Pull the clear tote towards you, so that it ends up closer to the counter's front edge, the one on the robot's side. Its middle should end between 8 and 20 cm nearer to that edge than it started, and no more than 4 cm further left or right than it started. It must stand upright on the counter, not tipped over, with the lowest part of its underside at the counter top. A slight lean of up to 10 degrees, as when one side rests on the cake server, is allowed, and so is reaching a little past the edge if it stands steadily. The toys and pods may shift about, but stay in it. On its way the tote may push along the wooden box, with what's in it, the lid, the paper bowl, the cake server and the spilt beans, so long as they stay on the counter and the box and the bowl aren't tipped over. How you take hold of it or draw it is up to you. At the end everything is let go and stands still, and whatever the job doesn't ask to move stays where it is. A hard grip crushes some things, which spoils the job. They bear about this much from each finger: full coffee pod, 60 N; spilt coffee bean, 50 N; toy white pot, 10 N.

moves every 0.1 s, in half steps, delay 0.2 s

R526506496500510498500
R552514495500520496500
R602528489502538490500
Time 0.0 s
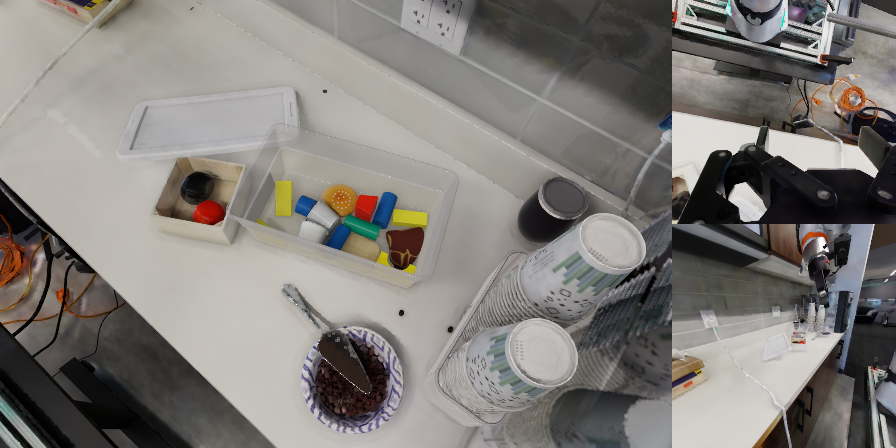C563 R361594331471594479412483545088e326524240

R642540484502552488500
R666546480502560486500
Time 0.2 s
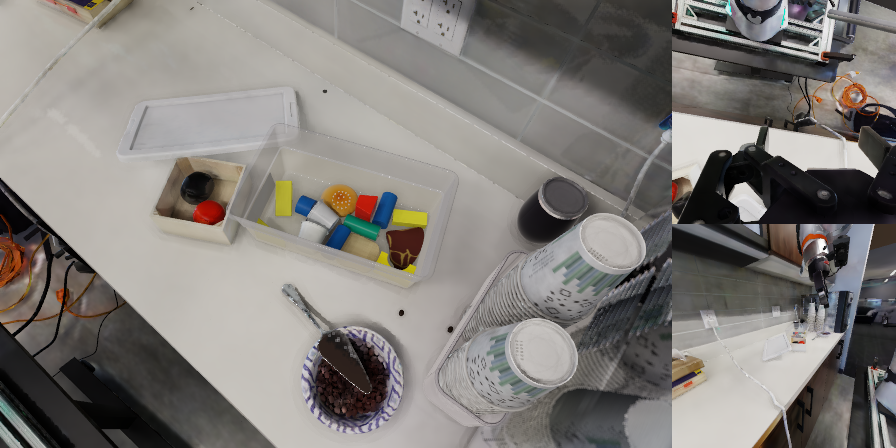C563 R364595331471594481414484549088e326523240

R672550478500562486500
R672550478500562486500
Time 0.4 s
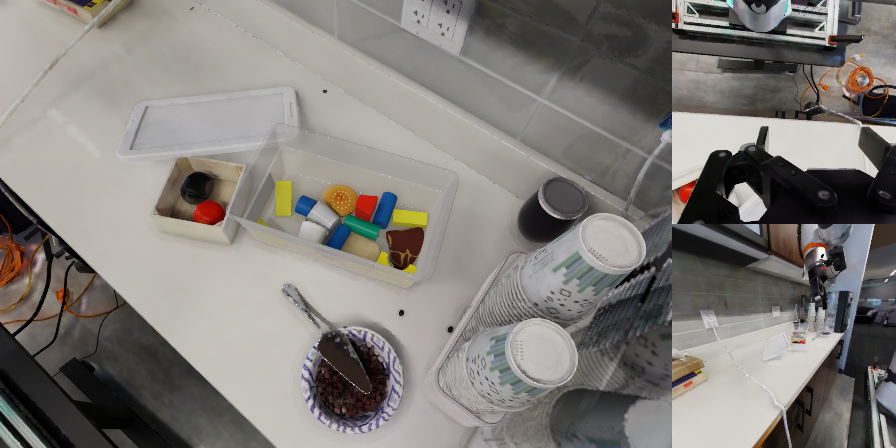C563 R375598330472595486421486559088e327523241

R672550480498562486500
R672550482498560486500
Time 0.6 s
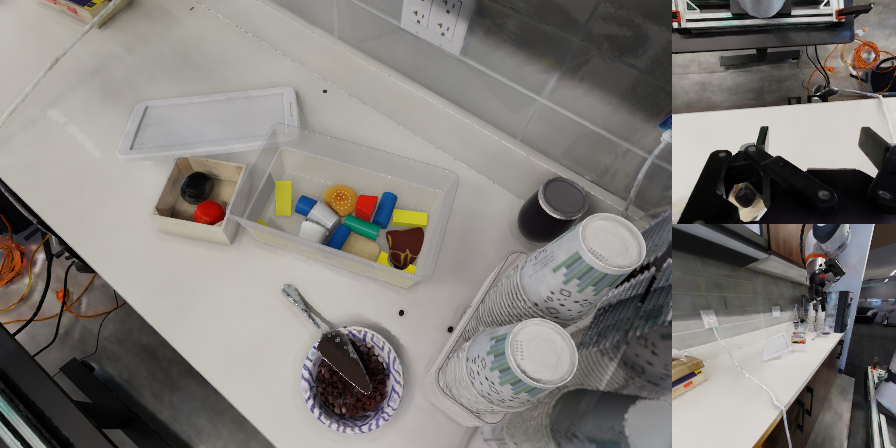C563 R388601329474596491430488571088e328522244

R674546482498560488500
R678544484498558488500
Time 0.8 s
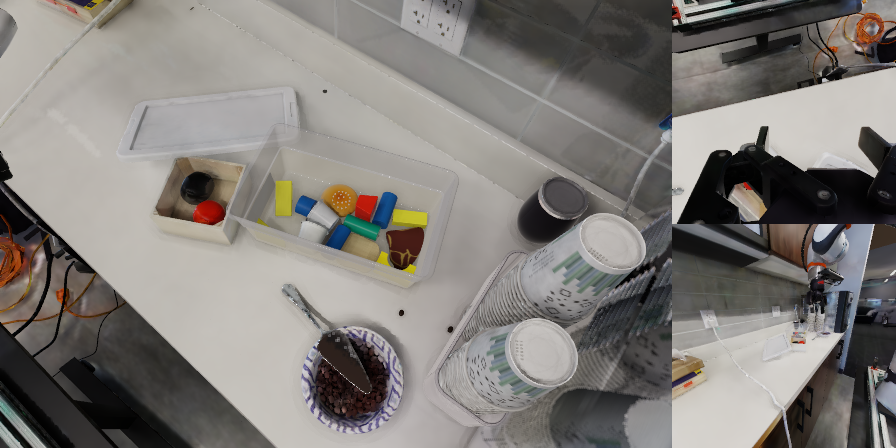C563 R400606327476597496442489581088e330521247

R680544484498556488500
R682546485498556488500
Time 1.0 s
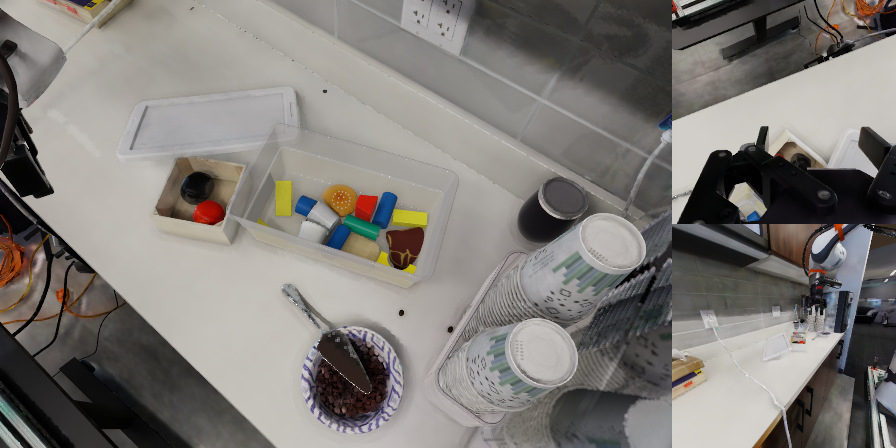C563 R412610325479598500454490588088e334521251

R682548485498554488500
R682550485498554490500
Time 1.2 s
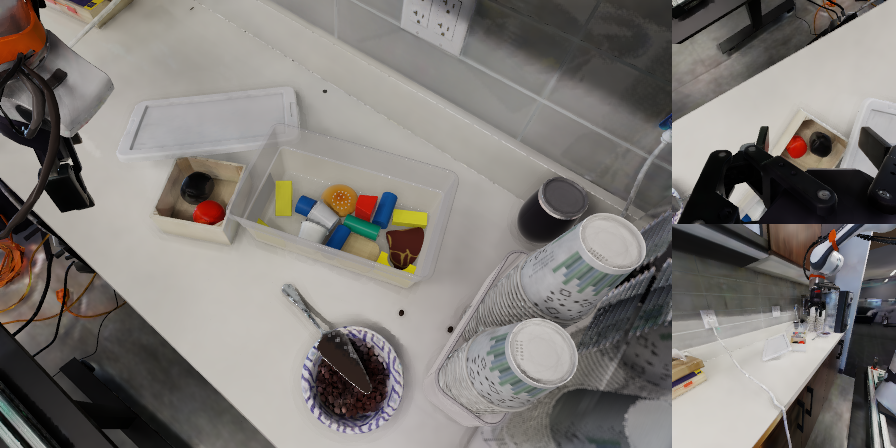C563 R425613324482598503467491594088e339520256

R682550487498552490500
R682552489500552492500
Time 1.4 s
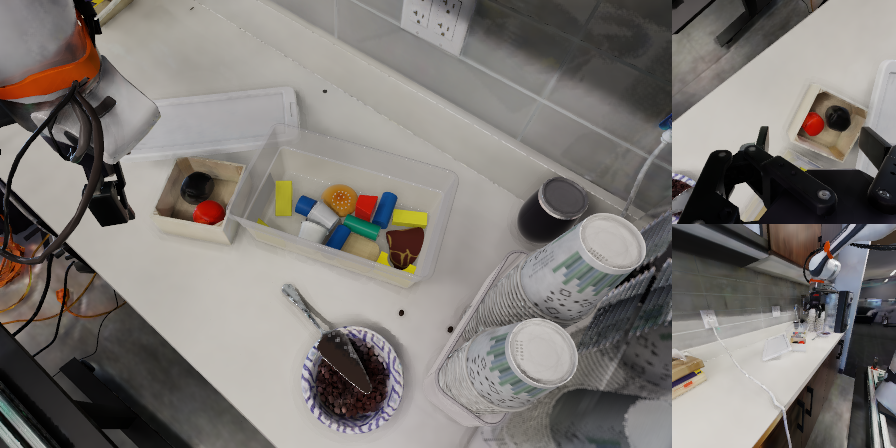C563 R438617322487599505479492597088e345520260

R684554491500550492500
R684556491500548492500
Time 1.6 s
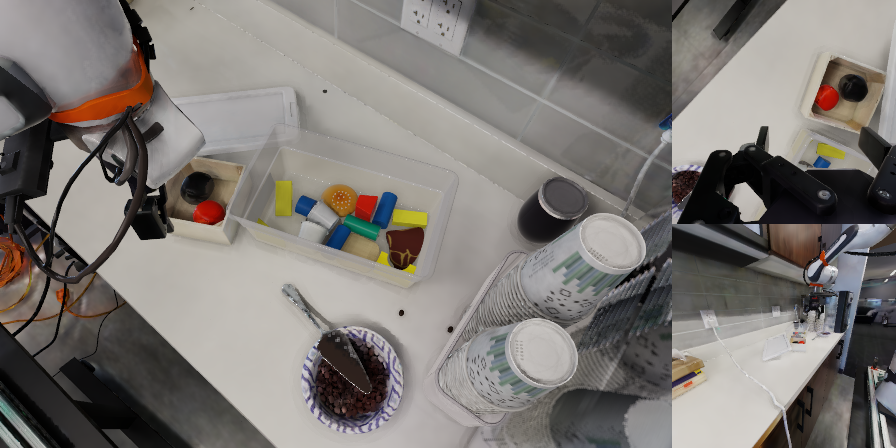C563 R450621320491599507492493599088e352521265

R686558491500548492500
R674556492502544492500
